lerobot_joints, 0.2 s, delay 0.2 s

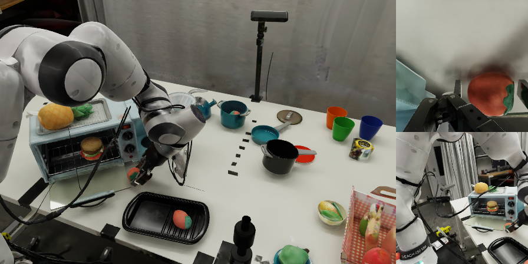R joints -25 33 1 -115 37 118 -150, 493 -92 17, -11 63 -77, -99 -17 0, 71. Camera -211 -453 783, 78 16 -60, 20 -98 0
{"j1.pos": -25.2, "j2.pos": 32.8, "j3.pos": 1.3, "j4.pos": -114.9, "j5.pos": 37.0, "j6.pos": 118.4, "j7.pos": -150.0, "grip.pos": 81}

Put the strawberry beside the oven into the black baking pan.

{"j1.pos": -25.2, "j2.pos": 32.7, "j3.pos": 1.3, "j4.pos": -115.0, "j5.pos": 37.0, "j6.pos": 118.1, "j7.pos": -150.2, "grip.pos": 81}
